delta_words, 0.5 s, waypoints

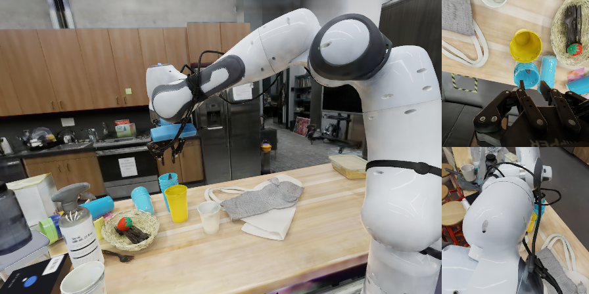R -221 234 695, -14 96 24, -88 -1 -47, 37. Camera 470, -2 27 96, 100 8 0

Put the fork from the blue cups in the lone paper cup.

R left 4 down 63 away 6 tipnear 1 ccw 4 tipright 1 close 1
